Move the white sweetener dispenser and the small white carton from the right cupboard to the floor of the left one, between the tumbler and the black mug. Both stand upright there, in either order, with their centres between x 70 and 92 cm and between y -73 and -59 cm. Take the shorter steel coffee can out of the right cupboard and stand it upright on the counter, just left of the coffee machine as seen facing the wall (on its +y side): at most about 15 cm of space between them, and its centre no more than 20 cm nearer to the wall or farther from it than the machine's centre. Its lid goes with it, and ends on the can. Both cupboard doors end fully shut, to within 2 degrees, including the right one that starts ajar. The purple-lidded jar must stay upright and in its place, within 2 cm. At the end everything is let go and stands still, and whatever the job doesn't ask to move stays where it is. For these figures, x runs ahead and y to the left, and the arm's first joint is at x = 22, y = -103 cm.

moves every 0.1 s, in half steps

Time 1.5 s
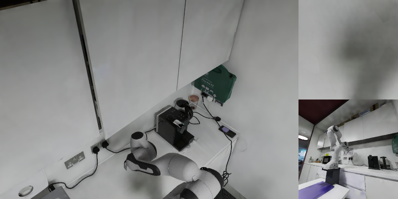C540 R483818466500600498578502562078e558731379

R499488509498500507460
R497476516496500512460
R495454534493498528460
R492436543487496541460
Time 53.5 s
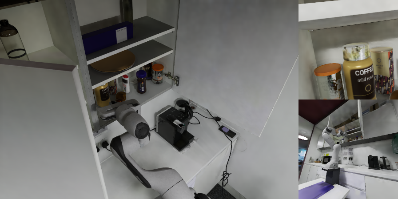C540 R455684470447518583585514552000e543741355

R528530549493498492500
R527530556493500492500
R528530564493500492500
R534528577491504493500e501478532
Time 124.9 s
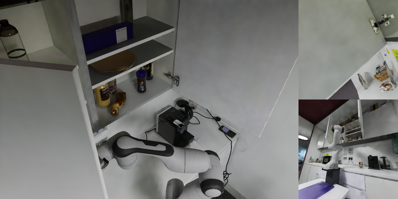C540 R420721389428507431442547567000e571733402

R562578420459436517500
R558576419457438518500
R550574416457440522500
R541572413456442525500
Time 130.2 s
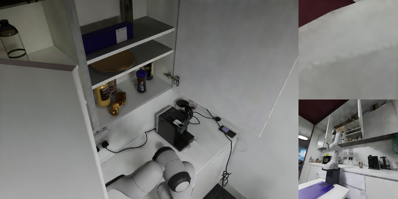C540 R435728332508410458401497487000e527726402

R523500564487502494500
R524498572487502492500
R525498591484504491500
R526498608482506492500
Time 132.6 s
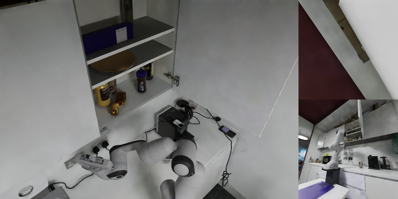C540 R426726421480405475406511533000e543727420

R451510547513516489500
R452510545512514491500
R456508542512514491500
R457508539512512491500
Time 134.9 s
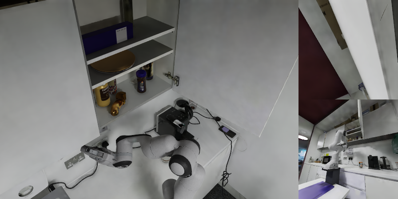C540 R425736438458416465415522548000e548728419

R687492577511504473500
R692486579509504471500
R689488574508502474500
R681498566506502475500
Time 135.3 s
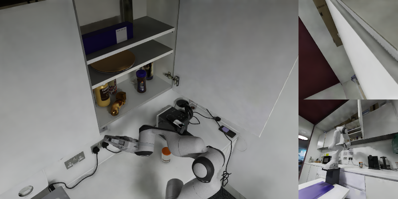C540 R451734454445426461420531552000e575736413

R674506563503504478500
R669514562500504481500
R667518563498504482500
R665522562495506487500
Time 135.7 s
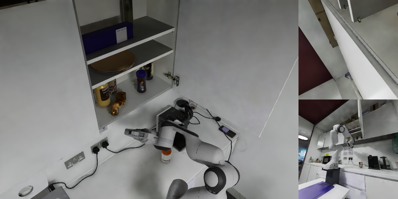C540 R477736467436433463426540554000e588743400

R665520562495506491500
R667516561493506498500
R665512562494504502500
R664512564495506508500
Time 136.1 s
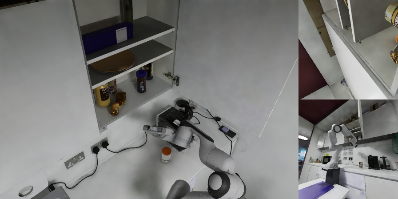C540 R503739479433432471431544557000e593748392

R661510567493506511500
R659510570495506515500
R658512572493506517500e539538524
R655510576495506521500e545546537
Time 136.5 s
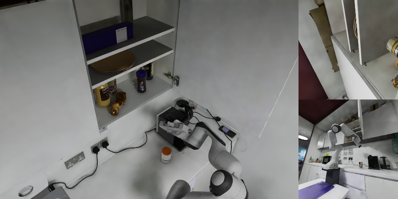C540 R529742492436425480431543559000e596752393

R652510579494506525500
R652506579496504531500
R655502580498504535500
R662498582496504542500
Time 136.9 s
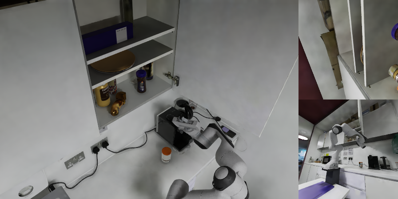C540 R552745505444418488431538562000e602758399

R667494586496504546500e568604554
R669484584495502551500e563608551
R669476584496500553500
R648456574496498548500
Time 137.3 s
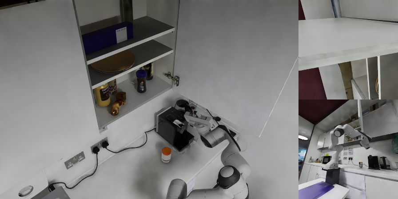C540 R577744517460408494427528563000e608767405

R626440565498498541500
R587426545500498530500
R556416531502498523500
R530418517502498516500
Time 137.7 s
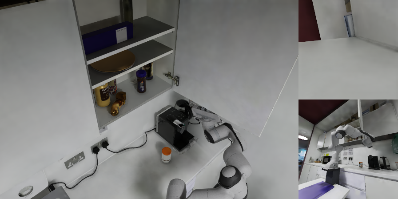C540 R590735524472404496425519563000e610772408

R516426509502498512500
R510450505502496510500e505512502
R508470504501496508500e507514502
R510482503501498508500
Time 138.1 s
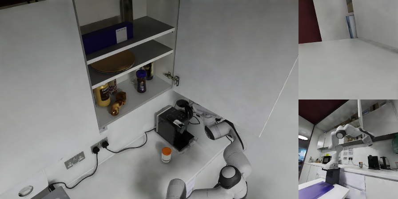C540 R590729525472404496424519563000e610771408

R511488500502498510500
R511488500502498510500
R508488499502498510500
R508490499502498510500
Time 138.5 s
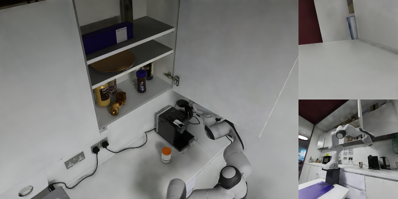C540 R591728525474404496424518563000e610772408

R506492500501498508500
R504498501
R500500500
hold
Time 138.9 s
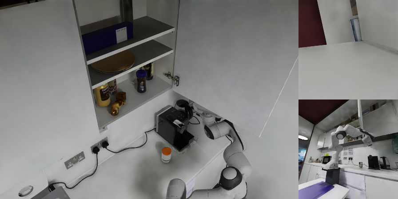C540 R592728525477403495423515562000e611774409

hold
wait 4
R489502487500494500500
R480500473498486501500
R474500463499482503500
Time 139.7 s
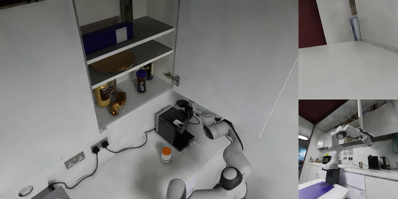C540 R590727524478403494421515559000e611774408

R474502456499482504500
R477504453499482504500
R479506452499482504500
R478506451500482506500
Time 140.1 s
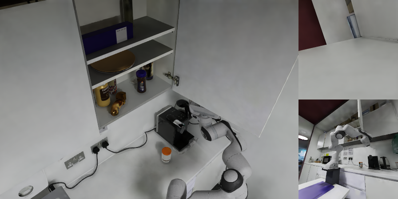C540 R586727521480402494416515552000e611773405

R471506444502480506500
R459504434502476506500
R451504429503474508500
R443504425503474508500
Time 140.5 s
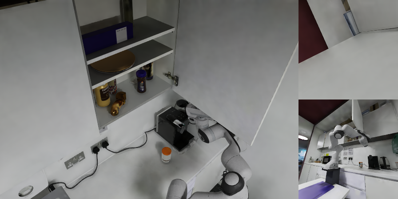C540 R580727515482402494411514543000e611773402

R439504424503474508500
R435504428505476507500e506520464
R436506434503478508500e506520470
R436506442503480508500
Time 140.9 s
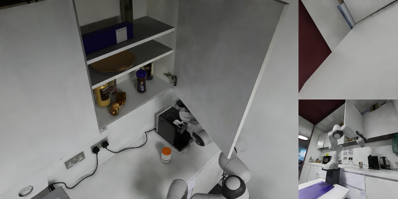C540 R569727507484402491406512532000e611774398

R439508448500482506500
R438508457500484506500
R437508461499488504500
R433506469501490504500
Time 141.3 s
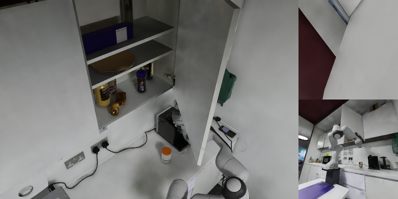C540 R558727502485402490403512523000e611774397

R431506474501494504500
R429506481501496504500
R426506489502498506500
R426506495501498504500
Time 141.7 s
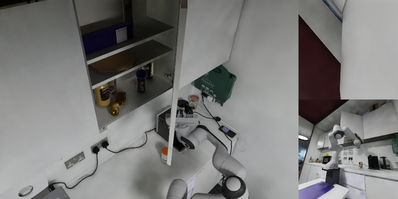C540 R547727499486402489402512518000e611774400

R426506501
R429504504
R431504508503504501500
R432504512
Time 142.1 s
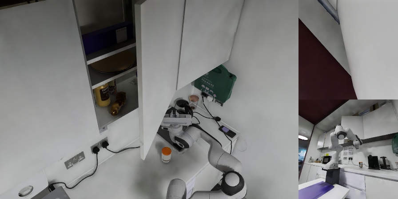C540 R537727499487402488402511516000e611774407

R433504516503506497500
R435504519503508497500
R437504525502508495500e479472554
R439504531504510492500
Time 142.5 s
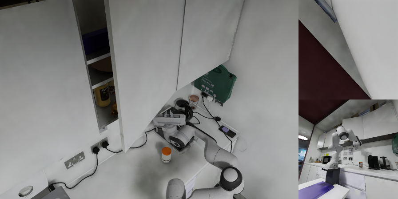C540 R528727499488402487402510515000e610774414

R439506537504512492500
R442506538503512490500
R442508538505512490500
R443508538505512490500
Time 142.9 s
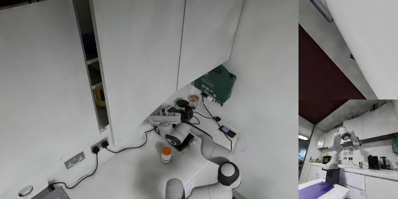C540 R521726503487402487402511517000e608772421

R447508536505514490500
R449508535507514489500
R451508535507514489500
R455508533507514489500
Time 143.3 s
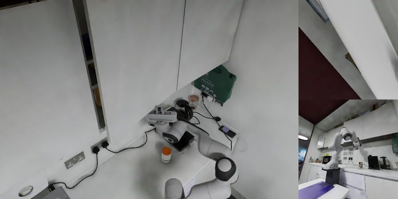C540 R516726506485402487403512520000e606770427

R455508533507514489500
R458508532507514489500
R460508531507512489500
R462508529507512489500
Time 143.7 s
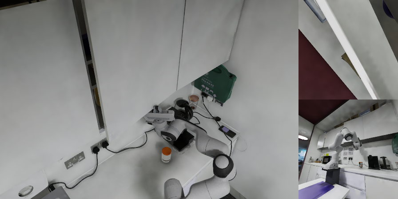C540 R512726509484402486403513522000e603769431

R460508531507512489500
R462508531507512489500
R462508531507512489500
R465508527507512489500
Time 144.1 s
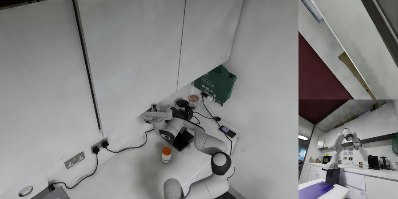C540 R509726512482403486404514524000e602768434

R469508526507512489500
R473508520505512490500
R478508516505510490500
R481508513505510492500
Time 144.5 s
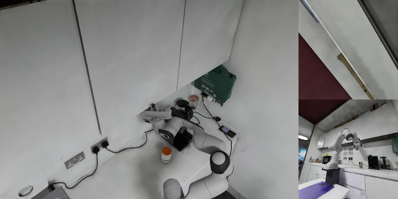C540 R508726513482403486404514525000e601768435

R481508513505510492500
R481508513505510492500
R481508513505510492500
R481508513505510492500
R481508513505510492500
R489516504505510490500
R496522495505510490500
R512542474507510489500
R527562452507510489500
R540590424510508486500
R553610404512508485500
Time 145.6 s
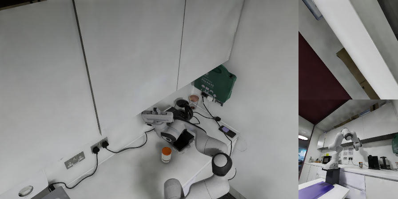C540 R511733508478403485405517526000e603768429

R552612402512508485500
R546606409512506487500
R531584427511506490540
R520564444510504492540
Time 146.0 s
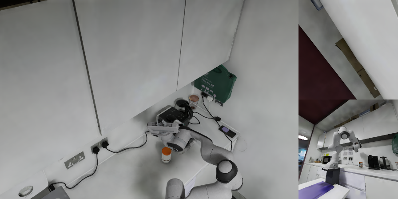C540 R518746497473405483406522528021e607769418

R508542463509504495540
R503528473509504495529
R501520480509504497514
R503518484509504497506e499496496
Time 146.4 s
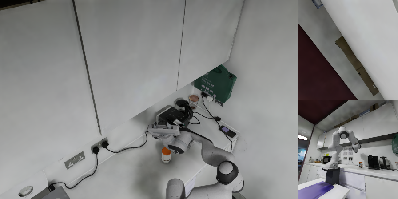C540 R518748495472405483407523528060e608770416

R503518484508504497500
R503518486508504497500
R505516490506504498500
R504512492
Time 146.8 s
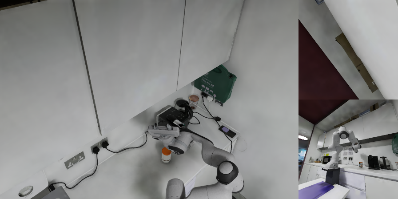C540 R519749493471406481407522530060e608770416

R501506496
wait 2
R496500499
R496500499
hold
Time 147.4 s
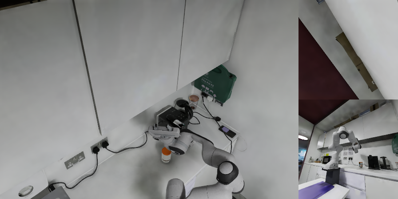C540 R519750493471406480407522530060e608770416

hold
hold
hold
hold
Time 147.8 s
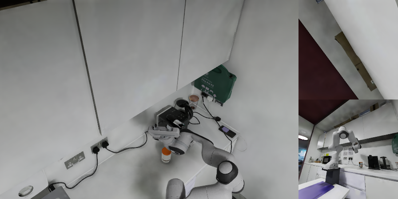C540 R518750493470407480407523530060e608769416

hold
hold
hold
hold
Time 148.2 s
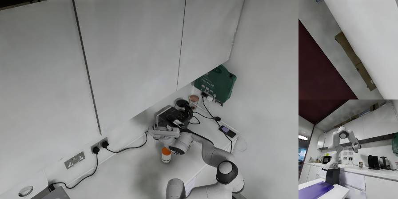C540 R518750493470407480408523530060e608769416

hold
hold
hold
hold
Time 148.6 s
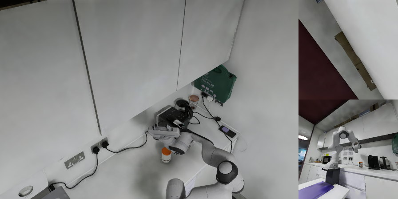C540 R518750493470407480408523530060e608769416

hold
hold
hold
hold
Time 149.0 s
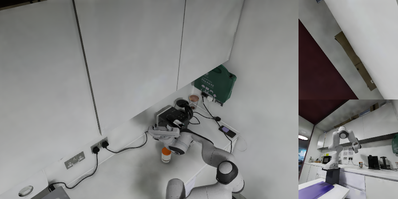C540 R518750493470407480408523530060e608769416

done
